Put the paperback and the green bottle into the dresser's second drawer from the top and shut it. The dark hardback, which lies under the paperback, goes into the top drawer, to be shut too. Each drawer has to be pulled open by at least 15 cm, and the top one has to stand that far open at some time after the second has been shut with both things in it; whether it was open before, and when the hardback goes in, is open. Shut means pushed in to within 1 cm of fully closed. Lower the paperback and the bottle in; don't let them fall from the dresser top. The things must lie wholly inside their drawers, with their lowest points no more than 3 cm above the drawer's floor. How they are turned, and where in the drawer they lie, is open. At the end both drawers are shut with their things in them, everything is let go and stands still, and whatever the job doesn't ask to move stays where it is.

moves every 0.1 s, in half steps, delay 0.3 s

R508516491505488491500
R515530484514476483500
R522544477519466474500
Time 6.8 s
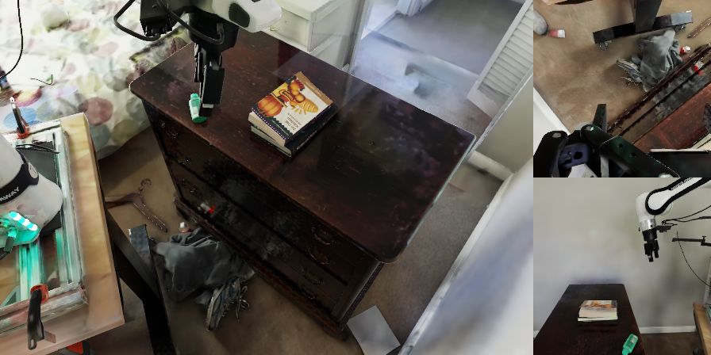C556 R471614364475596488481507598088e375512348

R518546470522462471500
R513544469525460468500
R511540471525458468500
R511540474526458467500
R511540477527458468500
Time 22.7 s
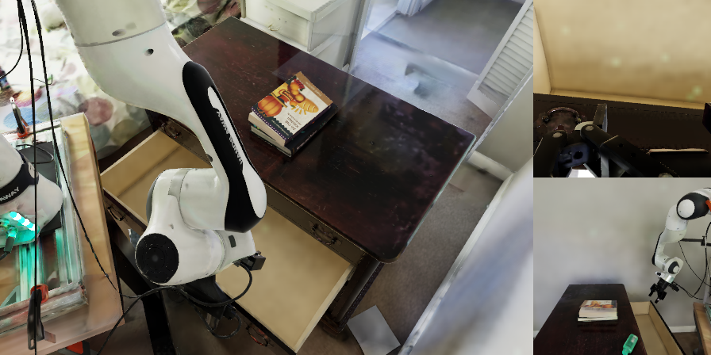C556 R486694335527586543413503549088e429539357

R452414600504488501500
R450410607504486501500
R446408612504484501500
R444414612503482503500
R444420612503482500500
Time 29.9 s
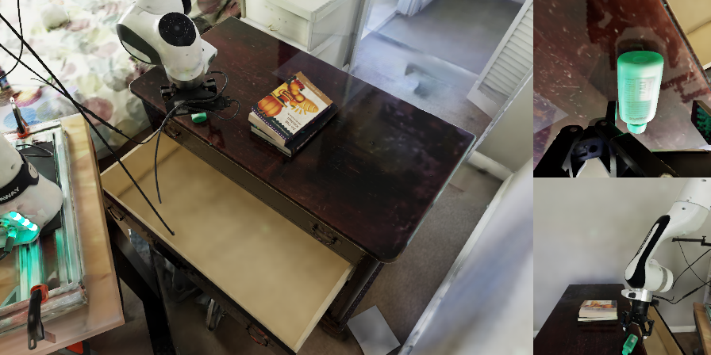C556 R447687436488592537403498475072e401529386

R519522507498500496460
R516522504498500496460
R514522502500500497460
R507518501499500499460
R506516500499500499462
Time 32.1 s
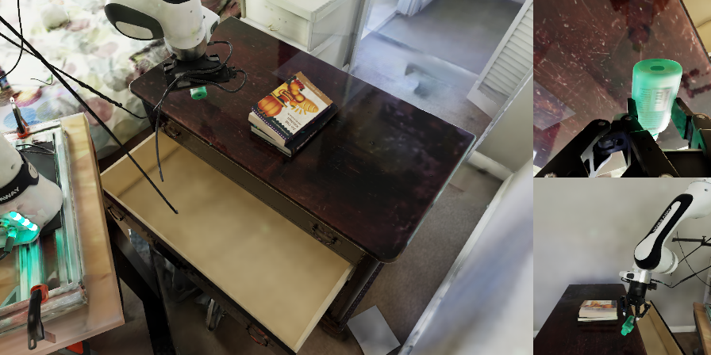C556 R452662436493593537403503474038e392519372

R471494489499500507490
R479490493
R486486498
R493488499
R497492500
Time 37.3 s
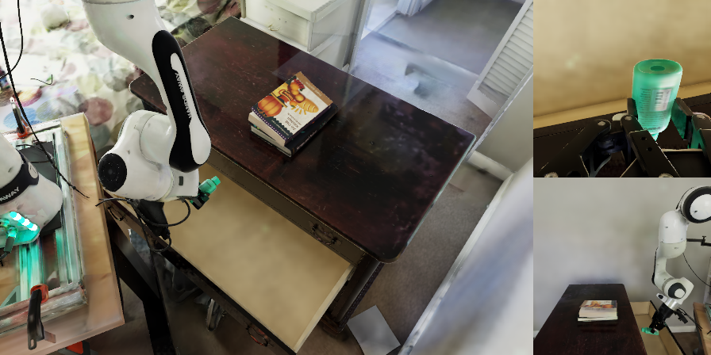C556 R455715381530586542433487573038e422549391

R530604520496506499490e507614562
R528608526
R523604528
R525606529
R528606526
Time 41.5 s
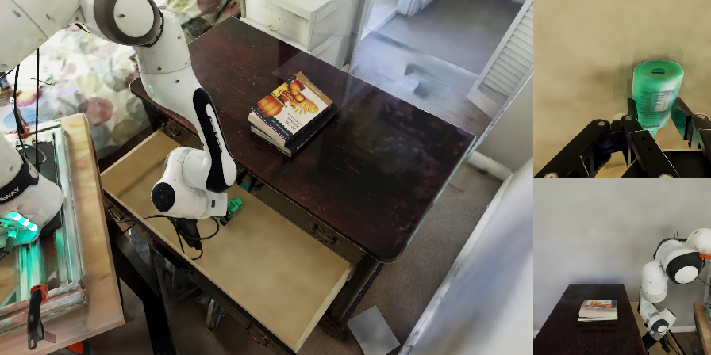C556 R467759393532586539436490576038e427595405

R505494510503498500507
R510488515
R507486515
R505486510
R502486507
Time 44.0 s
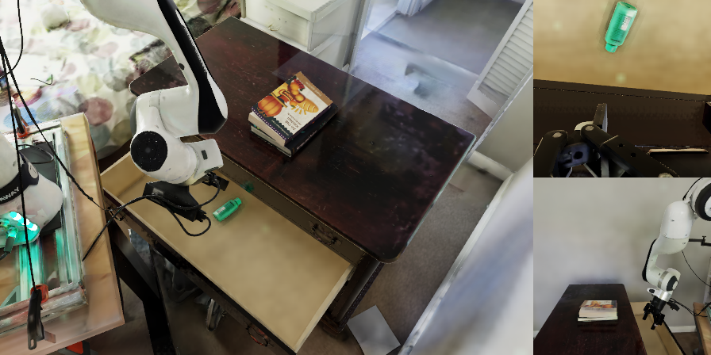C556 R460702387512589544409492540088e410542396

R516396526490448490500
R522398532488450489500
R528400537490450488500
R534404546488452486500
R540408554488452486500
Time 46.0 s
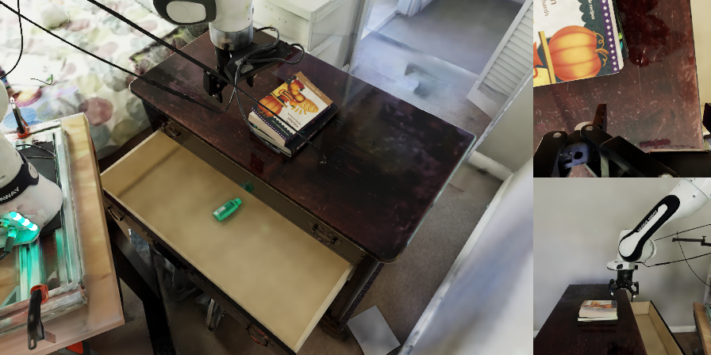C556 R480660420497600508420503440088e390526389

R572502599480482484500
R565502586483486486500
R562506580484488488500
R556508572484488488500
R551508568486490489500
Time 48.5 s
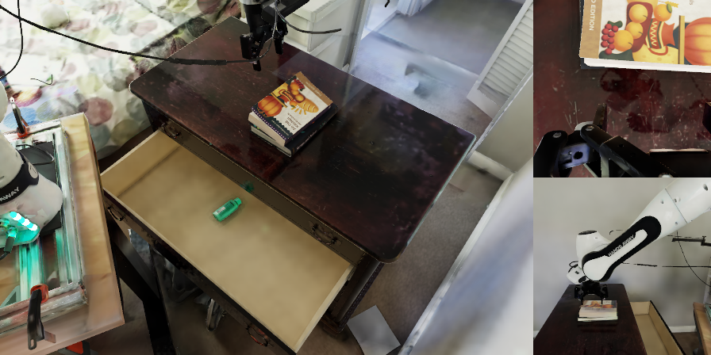C556 R501661449516598486435500424088e392548412

R494498500
R494498500
R494498500
R494498500
R494498500
R494528500
R494558500
R497586497
R507580496
R515590493
R518596495
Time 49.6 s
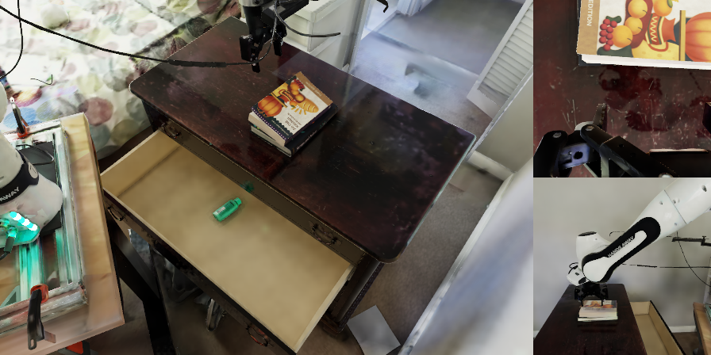C556 R500664449514598486435499424088e393549412

R520604497
R523580499500496494500e530548515
R525580499500496494500e533550512
R530578501500496494500
R541568489500498494500
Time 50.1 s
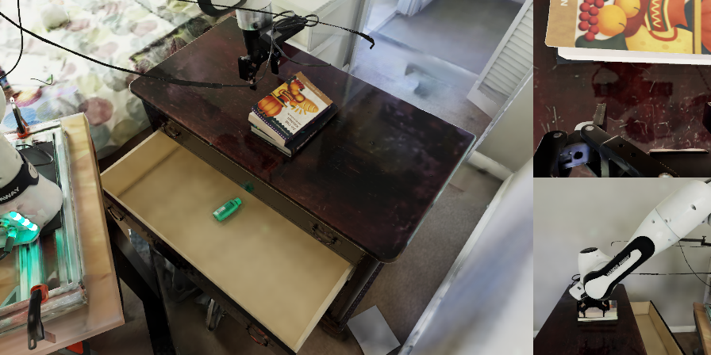C556 R498681448513598486434498425088e397556415

R552562480500498494500
R570544473500510494500
R586530471500520494500
R595520469500534494500
R597518468500546497500
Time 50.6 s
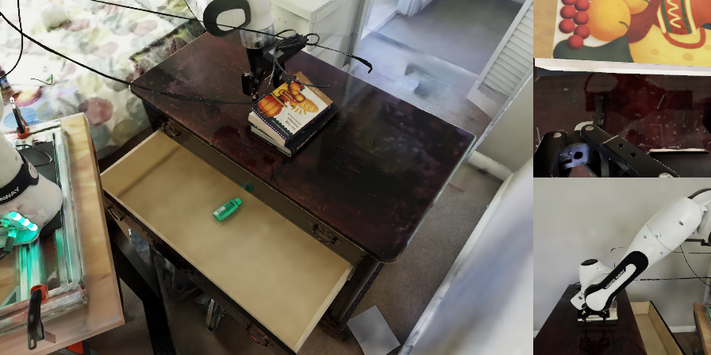C556 R501690446513598486433498425088e401561416

R599516462498552496500
R602518453497554494500
R599520445496554496500
R595522441496554496500
R589522435496556496500
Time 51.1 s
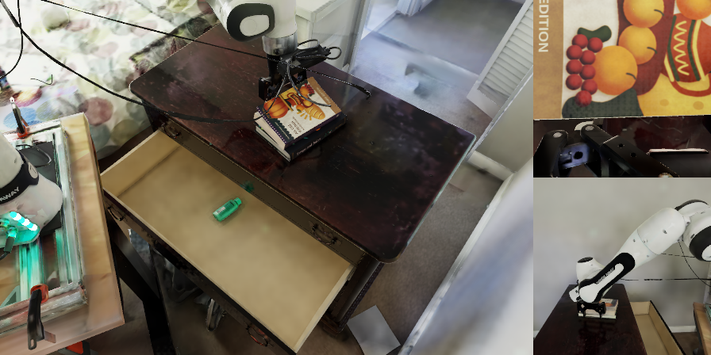C556 R516691440509598484416499446088e411569413

R584524431494556497500
R576524426494556497500
R570524423494554497500e564564453
R563524419494554497500e560556452
R557522416494554497500
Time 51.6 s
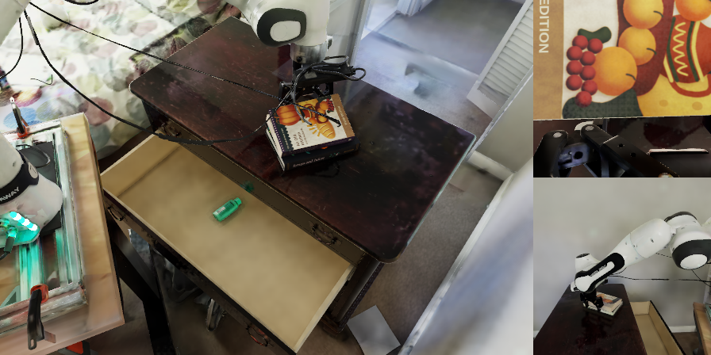C556 R528690430503598482403499476088e421577409

R547522412493554499500
R541522410493554499500
R532522409493554499500
R524522407493556499500
R517522406494556500500
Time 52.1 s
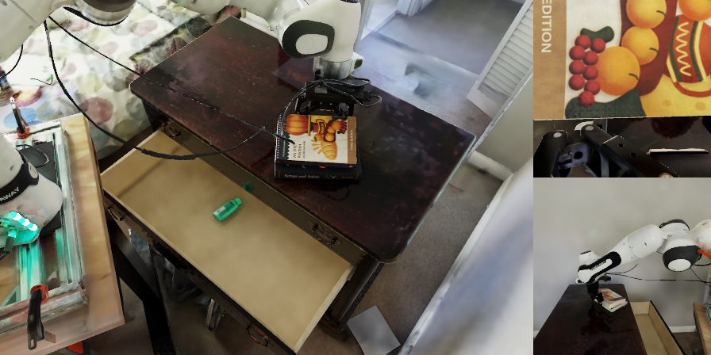C556 R537691415496598482401499512088e430582401

R510522405494556500500
R500522404494554500500
R492520401494554500500
R474520409494538500500
R458518413494524500500
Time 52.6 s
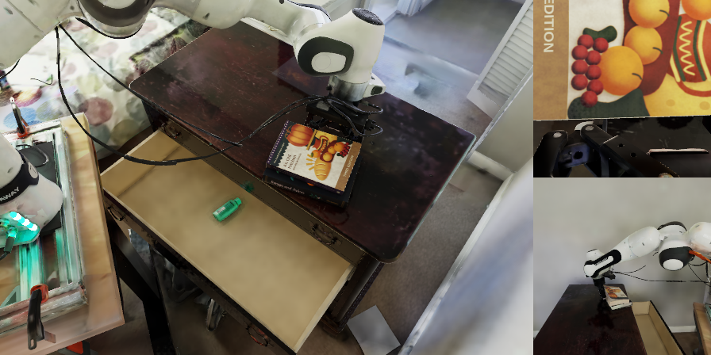C556 R541691399490598484411498546088e436584394

R460514440494512500500e485462513
R466508463496508499500e483466515
R479484491
R489464509
R479456499
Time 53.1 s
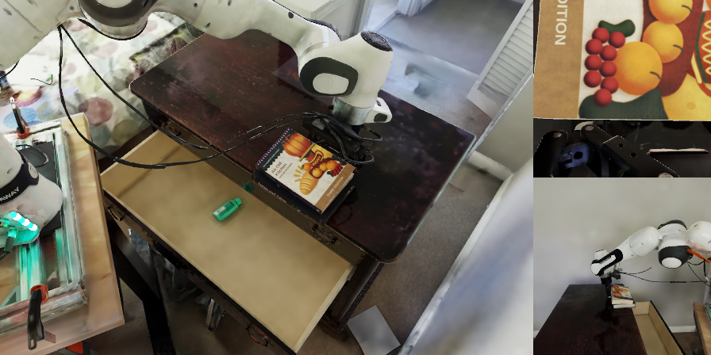C556 R539693386486598485422498563088e437582392

R464454485
R447468460
R435484441
R432496430
R430504423
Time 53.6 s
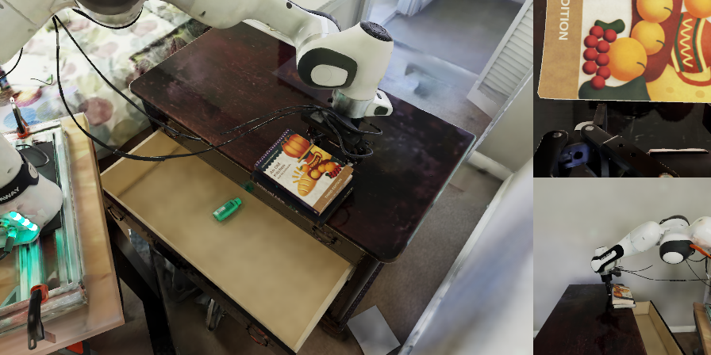C556 R538687386487598486423499564088e435577393

R445504439496496499500
R459502459496496499500e479460508
R481456485497494497500e477450501
R497410503497494497500
R496370504
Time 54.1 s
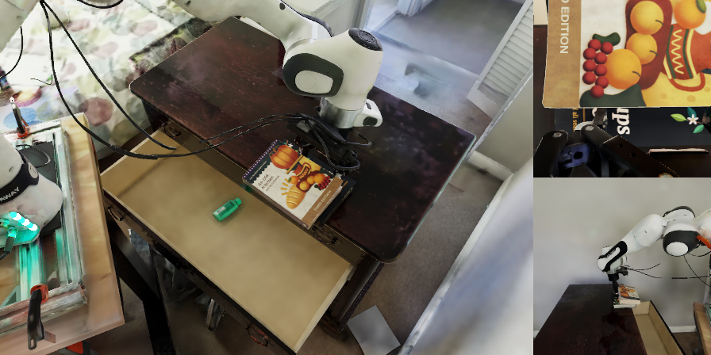C556 R529686377485598485424498565088e431568394

R487346499
R480384492
R476434491
R476482491
R478508488
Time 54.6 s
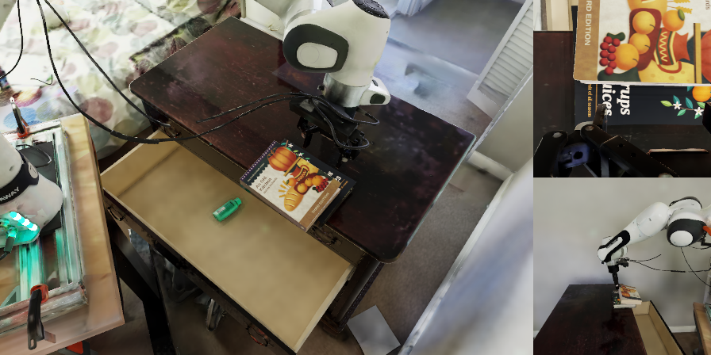C556 R531665377488598485422500563088e428560394

R483514489493500502500
R490508493
R501502496
R507498496
R511496494
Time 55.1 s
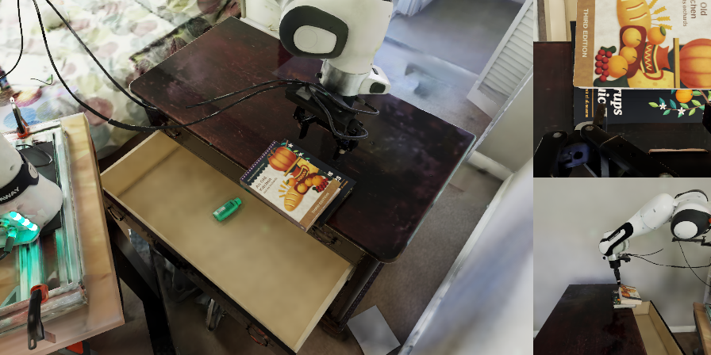C556 R528663377485598485423498563088e425555393

R508498494
R506500497
hold
hold
hold
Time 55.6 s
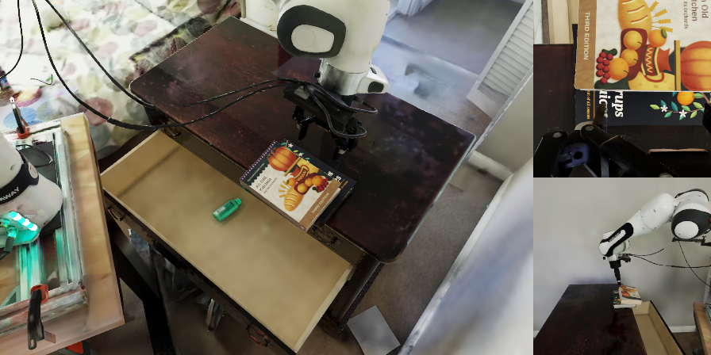C556 R528663376487598484423500563088e425554393

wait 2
R493488493513512501500
R485474483525524499500
R475466477537534499500
R468458473545538499500
R460458476551540499478
R453462480554540499478
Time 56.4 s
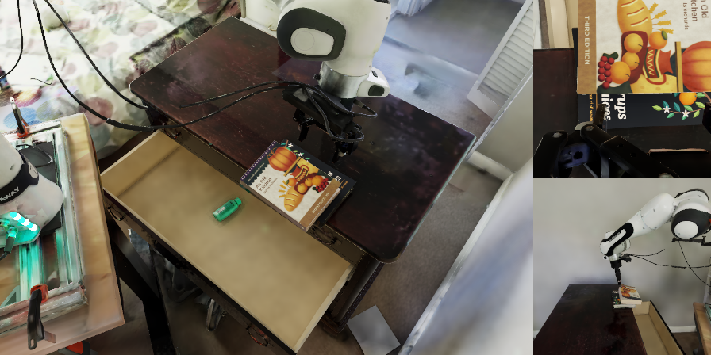C556 R528663374486598487426499568088e425553392

R449470484554540499480
R446476487554538496490
R447480489554536496500
R449482490552536494500
R453480489554536493500
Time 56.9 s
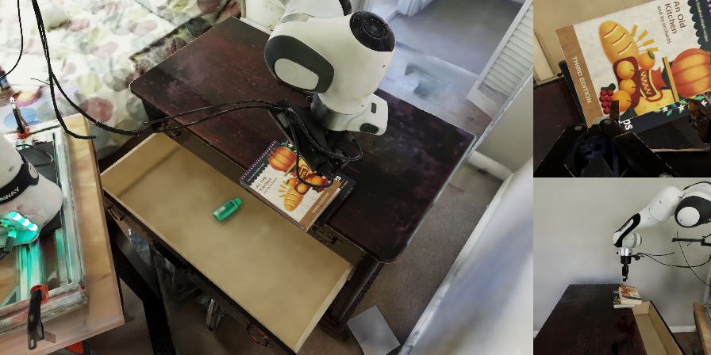C556 R521659365488598517450479584066e424544382

R454478487552538492500
R457476487551538490500
R457474487551538490500
R459472488551536490500e475452416
R459472488551536490500e477458417
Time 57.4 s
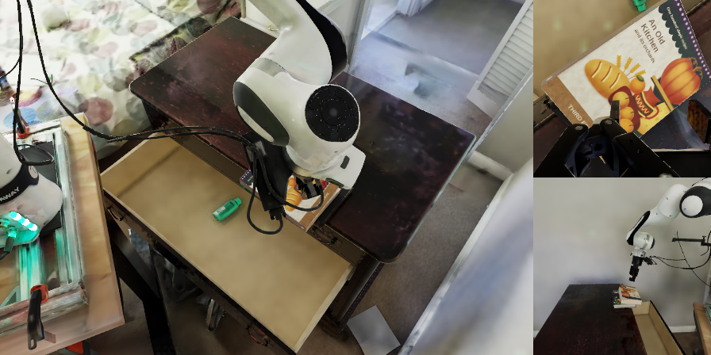C556 R512660358497590544472457586066e422537372

R461470488553536490500
R463466487552538489500
R467470485552538489500
R471476487551538487500
R477484489549538486500
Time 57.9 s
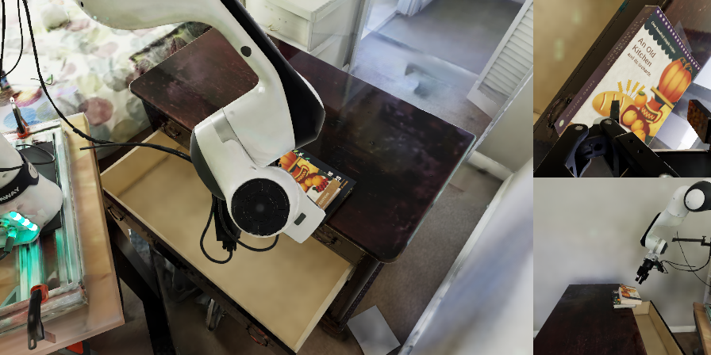C556 R504661352513576564493436577066e422532361

R481492488549538486500
R487508490548538487500
R493524487545540487500
R503548491542538488500
R511562497538534489500
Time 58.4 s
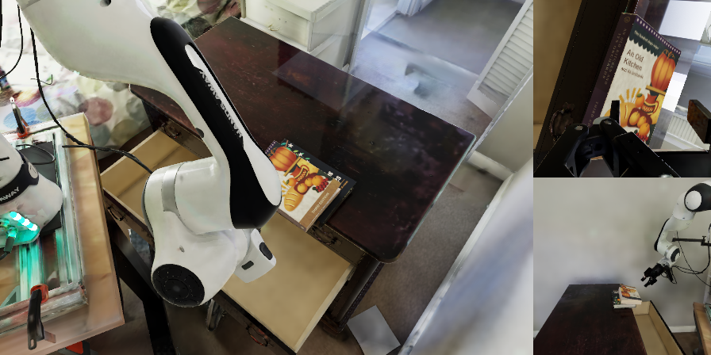C556 R497662348533556576509418556066e424534353

R517560500531528488500
R521554501525522488500
R525540499521518487500
R530526495518514487500
R532518492515512487500
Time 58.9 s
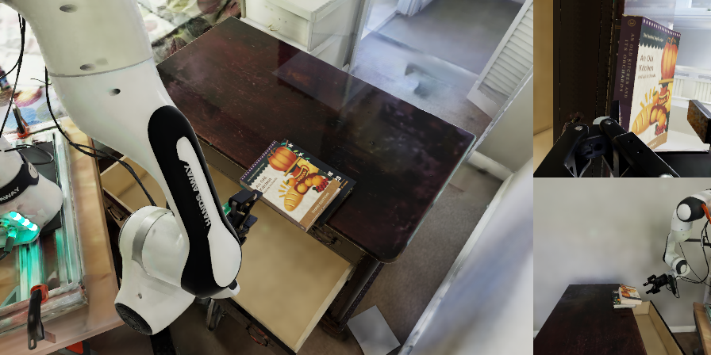C556 R494674348550539577519408534066e433543348

R534510491512510487500
R532506489511510486500
R531504491510510487500
R531504491510510487500
R528504491510508487500
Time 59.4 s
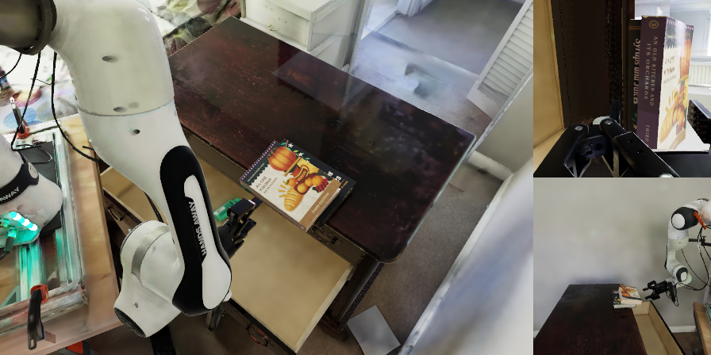C556 R494681349555533576521406526066e438550346

R528500491508506486500
R528496488505506486500
R528490488505504486500
R528486488505504486500
R528484491504504487500
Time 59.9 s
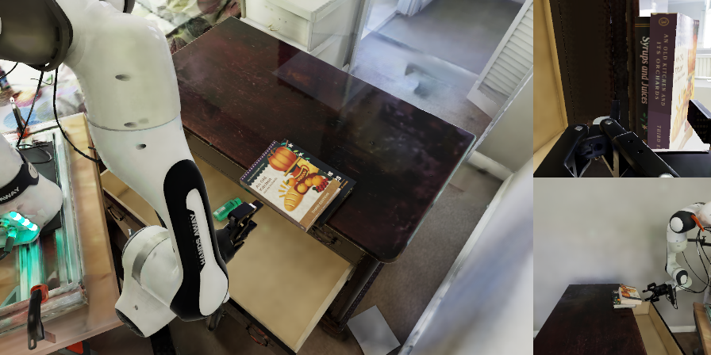C556 R495684349558531576522405522066e440554345

R527484489504504487500
R522488491503502489500
R513492493501502493500
R506498497
hold
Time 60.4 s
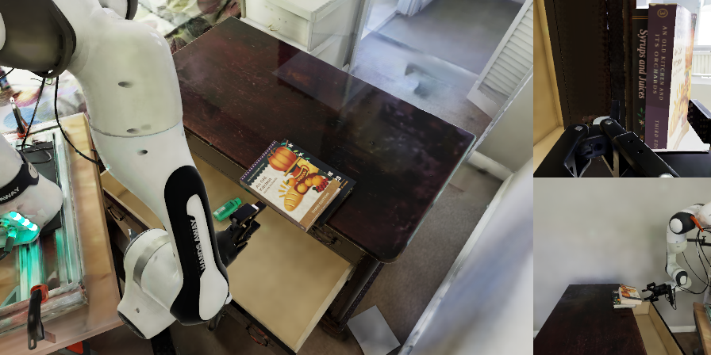C556 R497683348560527575518404520066e441555344

hold
hold
hold
hold
hold
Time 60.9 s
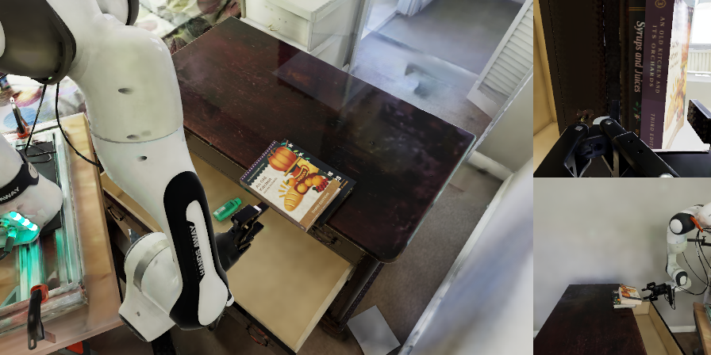C556 R498683348561526575517403520066e441556343

R515500525500504500500
R532500550500508500500
R531500554499508501500
R528502554
R527500547496502504500
R529496539
R533494534
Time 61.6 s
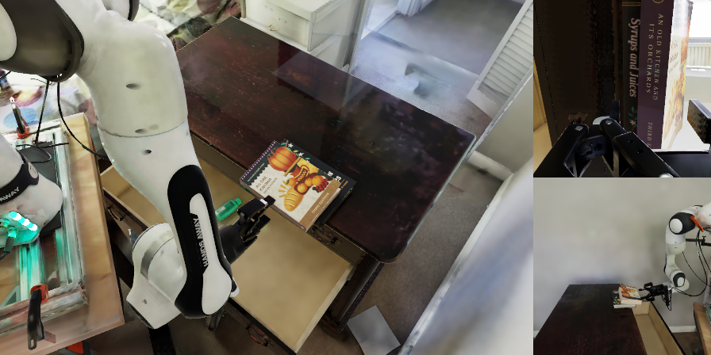C556 R502683353564523573515403518066e441556345

R525494523497502506500
R516494512497502506500
R509472505497502506500
R504450501499502507500
R501446499499502507460
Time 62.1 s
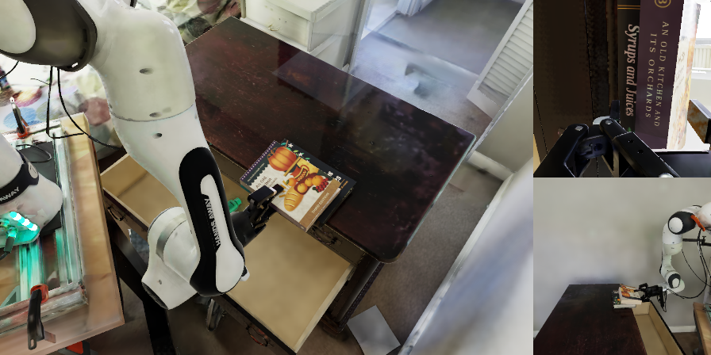C556 R507683360564523573514403518066e441556349

R494450500499500507460
R486458500497500509460
R480464503497498509460
R482464505499498507460
R482464505499498507465
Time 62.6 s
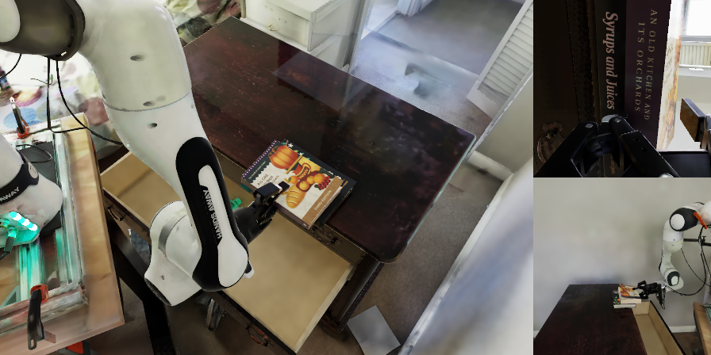C556 R510679359565523572514403518049e439552349

R474454498499498507466
R469440490499498507467
R466424484499498507467
R464414483499500507490
R471426489
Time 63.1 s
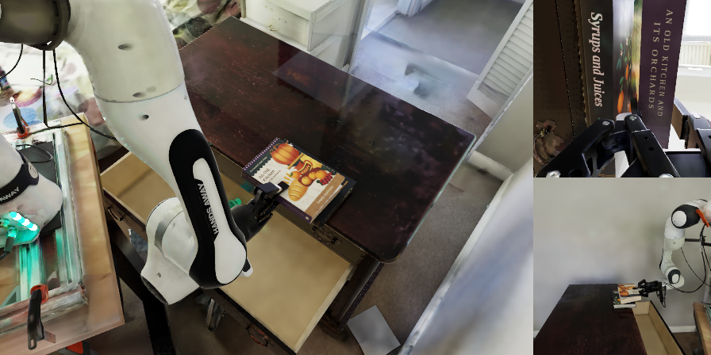C556 R509675359565524572515403519032e437548349

R477440501
R480458509
R483470512
R483476512
R486476509
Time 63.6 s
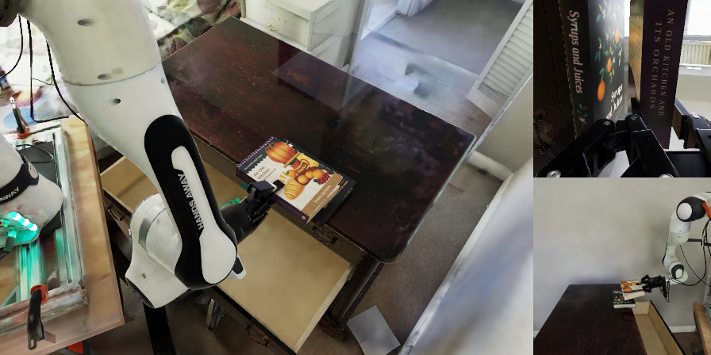C556 R506667355565525572515403520032e432542348

R490474507
R494478503
R497484500
R499494499
hold
